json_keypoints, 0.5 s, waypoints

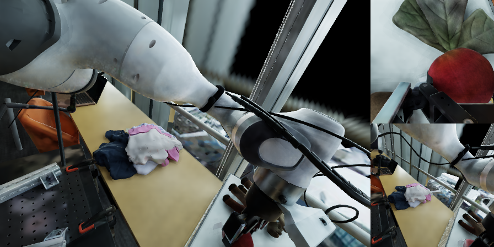R 586 -420 169, -25 -5 -97, -95 22 24, 69. Camera 310 -425 578, 60 62 -51, 78 -59 21
{"arm": {"points": [615.9, -413.9, 284.6, 627.9, -430.0, 158.1, 543.2, -410.5, 179.2]}}

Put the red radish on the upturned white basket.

{"arm": {"points": [618.2, -415.6, 283.7, 610.9, -429.5, 162.1, 563.8, -418.3, 173.8]}}
